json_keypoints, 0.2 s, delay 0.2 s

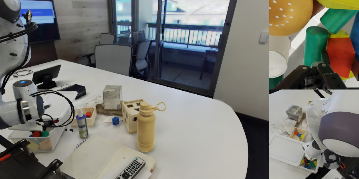R 346 270 51, 9 27 -96, -60 78 16, 32. Camera 7 -536 648, 78 45 -44, 50 -87 -1
{"arm": {"points": [335.6, 238.2, 165.8, 362.0, 249.9, 46.4, 330.7, 290.8, 54.9]}}

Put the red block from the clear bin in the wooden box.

{"arm": {"points": [324.0, 223.7, 195.6, 340.0, 247.1, 78.6, 328.0, 263.0, 81.8]}}
